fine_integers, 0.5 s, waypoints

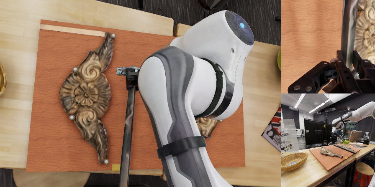R 545 62 136, -13 31 -94, 10 95 30, 23. Camera 449 193 732, 12 -24 -96, -5 -97 24
54518,6166,13646,-1185,-29621,-4687,2251

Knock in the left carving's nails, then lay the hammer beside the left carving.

63177,4135,12483,-281,-28637,-9318,4
